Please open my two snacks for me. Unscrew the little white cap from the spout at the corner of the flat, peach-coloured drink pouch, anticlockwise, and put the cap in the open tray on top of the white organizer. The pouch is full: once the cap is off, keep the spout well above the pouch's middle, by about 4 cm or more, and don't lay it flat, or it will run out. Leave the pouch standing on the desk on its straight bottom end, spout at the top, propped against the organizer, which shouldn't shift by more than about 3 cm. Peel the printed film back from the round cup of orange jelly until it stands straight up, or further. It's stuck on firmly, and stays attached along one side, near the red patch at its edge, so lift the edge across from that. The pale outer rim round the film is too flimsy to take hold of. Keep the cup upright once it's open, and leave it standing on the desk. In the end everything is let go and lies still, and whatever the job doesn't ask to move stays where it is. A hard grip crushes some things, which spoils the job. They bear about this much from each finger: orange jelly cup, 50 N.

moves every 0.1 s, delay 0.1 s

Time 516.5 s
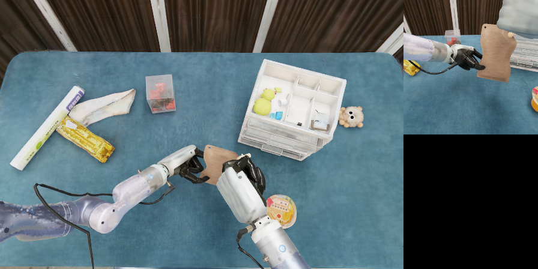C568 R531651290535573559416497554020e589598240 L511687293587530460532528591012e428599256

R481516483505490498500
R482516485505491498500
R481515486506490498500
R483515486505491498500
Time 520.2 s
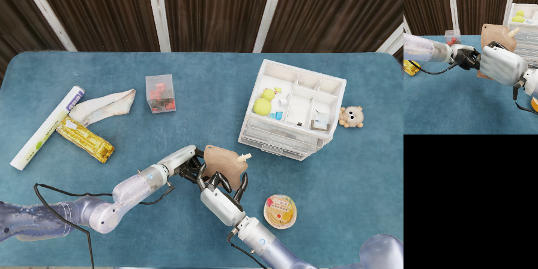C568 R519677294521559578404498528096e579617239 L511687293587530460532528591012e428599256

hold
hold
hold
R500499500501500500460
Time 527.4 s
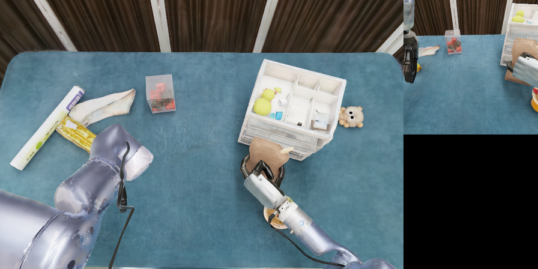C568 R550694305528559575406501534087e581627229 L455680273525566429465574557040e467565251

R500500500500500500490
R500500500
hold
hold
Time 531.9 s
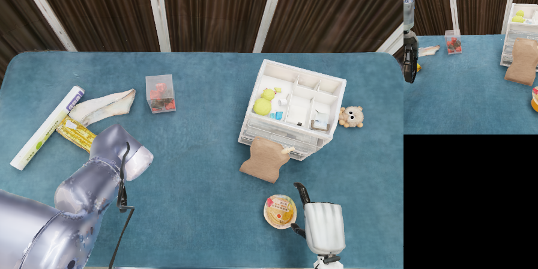C568 R563681271451575545504451587097e601623205 L455680273525566429465574557041e467565251

R509507491494508516500
R510507490494508515500
R509506490494508515500
R510507490494508515500
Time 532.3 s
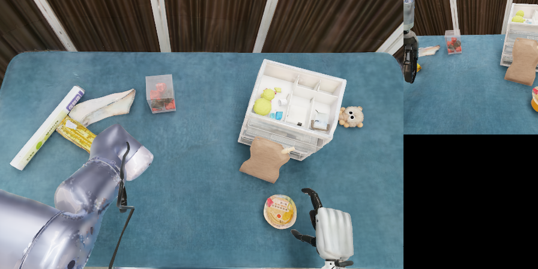C568 R566683268439565545525461589097e603621201 L455680273525566429465574557041e467565251

R509507491494508516500
R510507491494508515500
R509507490494508515500
R509507490494508515500
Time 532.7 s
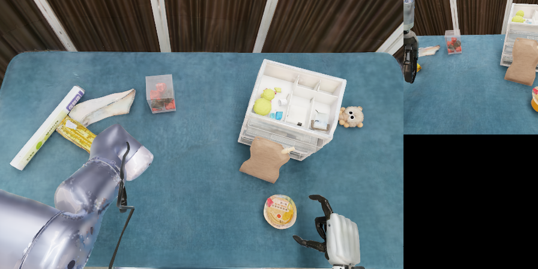C568 R569685264430552548542476587097e605619198 L455680273525566429465574557041e467565251

R509508491494508516500
R507516492494507516500
R505524493494507515500
R501525497496505508500
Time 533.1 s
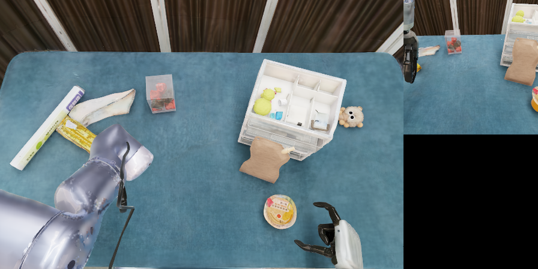C568 R572690261424538553555494583097e606618195 L455680273525566429465574557041e467565251

R497522500498502502500
R495517501
R497514501
R497511502
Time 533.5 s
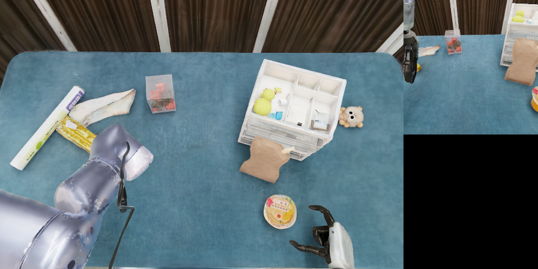C568 R571698261424536554558499581097e603622195 L455680273525566429465574557041e467565251

R498509502
R498508501
R498508501
R497508501
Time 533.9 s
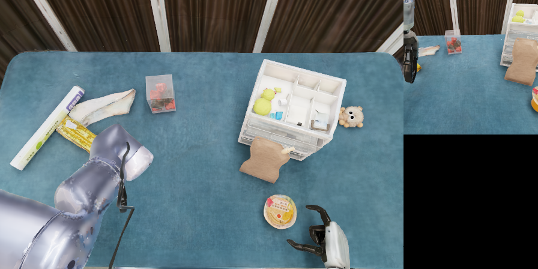C568 R570701262424536554558499581097e601625195 L455680273525566429465574557041e467565251

R498508501500500501500
R499505500
R499502500
hold
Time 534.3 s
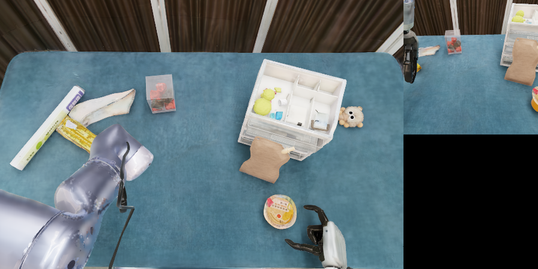C568 R570704262424535555558499581097e600627195 L455680273525566429465574557041e467565251

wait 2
R492504505
R485507509500501500500
R489504507
R491503506
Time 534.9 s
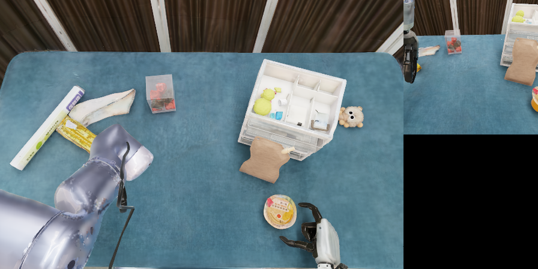C568 R566705264424535555558499581097e598629196 L455680273525566429465574557041e467565251

R491504507
R489504507
R495503504
R496502504
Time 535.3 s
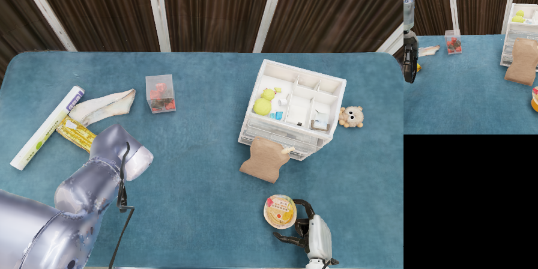C568 R563707266424535555559499581097e595631197 L455680273525566429465574557041e467565251

R495501504
R493501504
R494501504
R495501504
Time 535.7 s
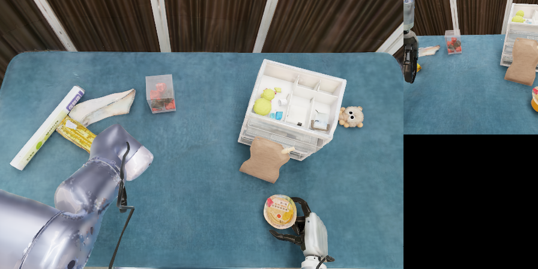C568 R560707268424535555559499581097e594633198 L455680273525566429465574557041e467565251

R495501504
R497501503
hold
hold
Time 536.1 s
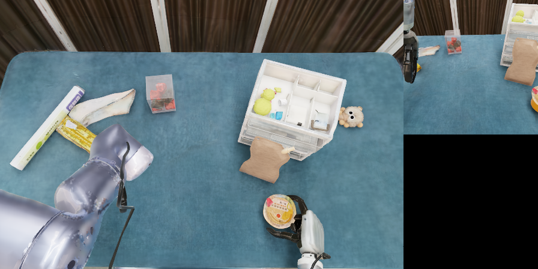C568 R559707269424535555559499581097e593633199 L455680273525566429465574557041e467565251

hold
R500500500499501500460
R500500500500501500460
R500499500500500501460
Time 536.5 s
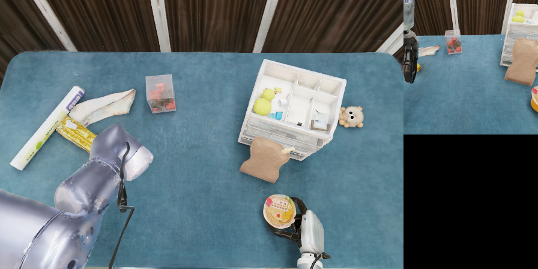C568 R559707269425536555559500581070e593633199 L455680273525566429465574557041e467565251

R501500499500500500460
R501500499500500500460
R500500499500500500460
R500500500500500500460
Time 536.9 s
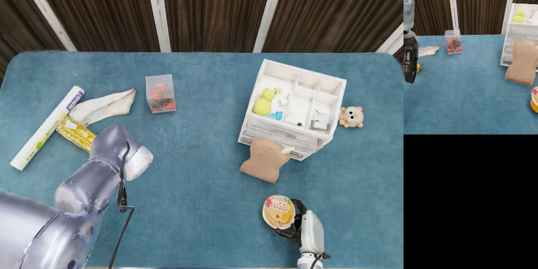C568 R559707269425535555559500581057e593633199 L455680273525566429465574557041e467565251

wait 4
R490489500500496500490
R479479499500492500490
R484482501501494501490
R481493501501492500490
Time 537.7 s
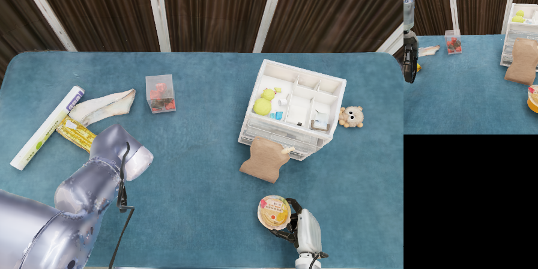C568 R554703269421535550554500584057e595631201 L455680273525566429465574557041e467565251

R471499500500488500490
R468499501500488500490
R469499501500488500490
R465499500500487501490
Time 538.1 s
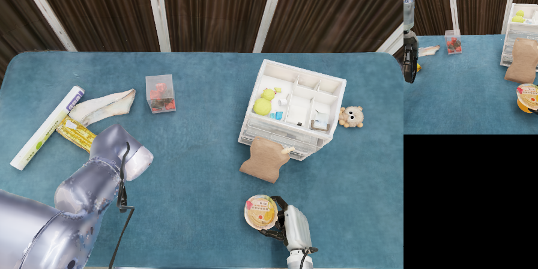C568 R544702269415536539541500591057e595630205 L455680273525566429465574557041e467565251

R468499500501488501490
R468499500501488500490
R465499500500487500490
R468498500500488500490
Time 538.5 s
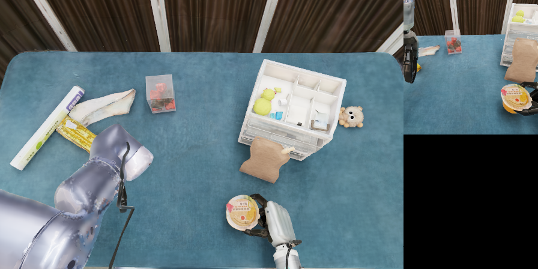C568 R531702269410536523525500597057e593630210 L455680273525566429465574557041e468565251

R469499499500488500490 L504502500
R465499500500487501490 L508503500
R469499500500488501490 L509503500
R469498501501488500490 L510504499
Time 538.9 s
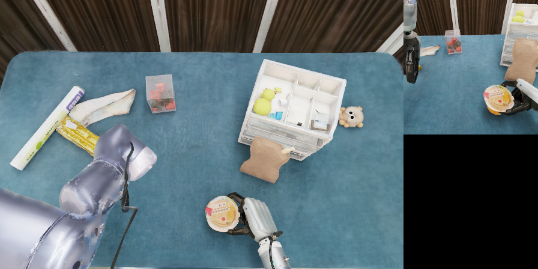C568 R518702269407535507508501600057e590629217 L457680274524566429465574557041e468566251

R465499501501487500490 L511504499
R468498500500489501490 L510504499
R469498500500489500490 L509504500
R466499501501487500490 L510504499
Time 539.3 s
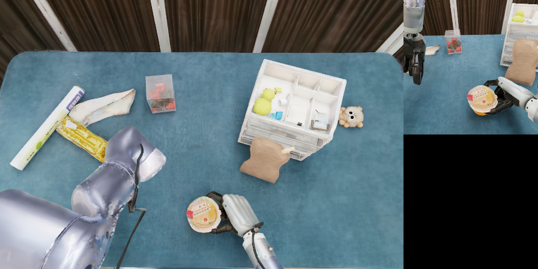C568 R506702269407536491491501600057e586629223 L460682274524566429465574557041e470568251

R469498501500488501490 L510503499
R470499500500489500490 L509503499
R470499500501489500490 L509504500
R472498500500490501490 L509504499
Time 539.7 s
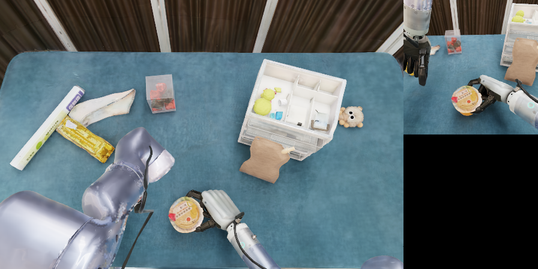C568 R494702269410536476475500597057e580627230 L463683274524566429465574557041e472570250

R480499500500493500490 L507502499
R486503501501495500490 L506502499
R489507500500496500490 L506502500
R490507500500496500490 L505502499
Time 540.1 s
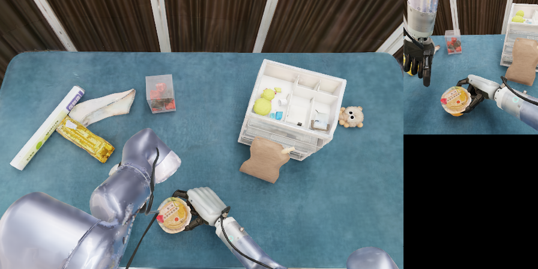C568 R487703269412535468466500594057e575627233 L466684273524566429465574557041e473572250

R491505499500497500490 L504501500
R493505499501497500490 L504501500
R493504500 L504501499
R493505500500497500490 L504501499
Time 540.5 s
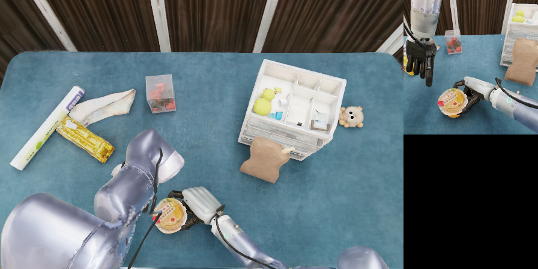C568 R484706269413535465462500593057e572628234 L467685274524566429465574557041e474573250

R493504499 L504501499
R495503499 L503501499
R497501499 L502501499
R498500499 L502500500
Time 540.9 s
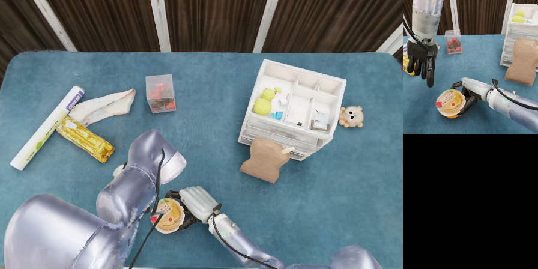C568 R482707269414535463461500592057e570629234 L468685273524566429465574557042e474573250

hold
hold
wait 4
L508510503
L514517506
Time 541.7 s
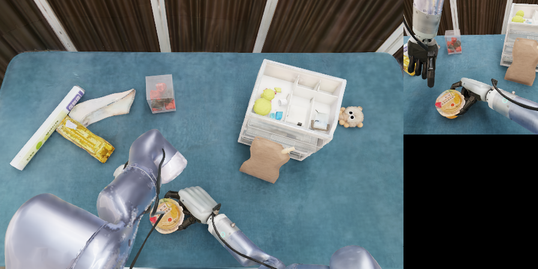C568 R482707269414535463460500592057e570629234 L469686274524567429465574558042e474574250

L512519503
L506513501
L503511498
L502511497
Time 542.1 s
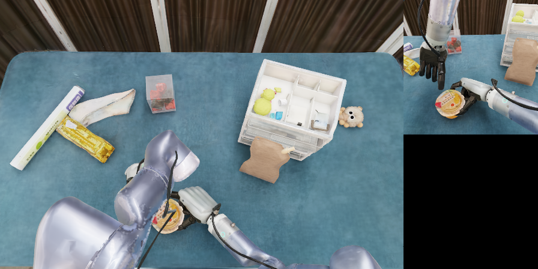C568 R482707269414535463460500592057e570629234 L474692276524567429465574558042e475583250

L502510496
L501508497
L501507498
L501507498
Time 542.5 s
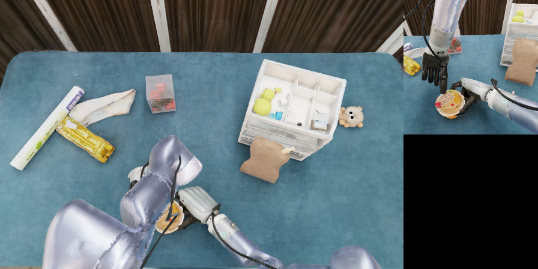C568 R482707269414535463460500592057e570629234 L475695274524566429465574557042e476587250

L501507498
L500507498
L499505499
L499502500
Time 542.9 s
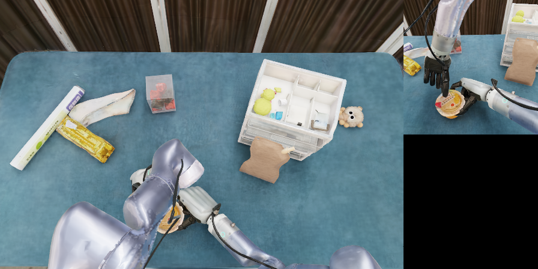C568 R482707269414535463460500592057e570629234 L476698274525566429465574557042e476589249

hold
hold
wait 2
L500500499
L501500498
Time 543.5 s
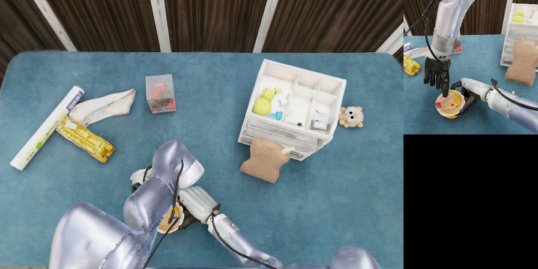C568 R482707269414535463460500592057e570629234 L476698274525566429465574557042e476589249

L502500497
L503500498
L503500498
L503500498
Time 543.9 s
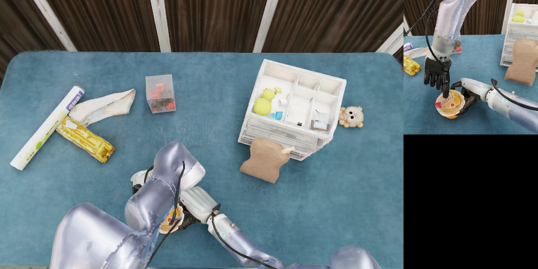C568 R482707269414535463460500592057e570629234 L476698273525566429465574557042e477589249

L503500497
L503500497
L503500498
L504500497
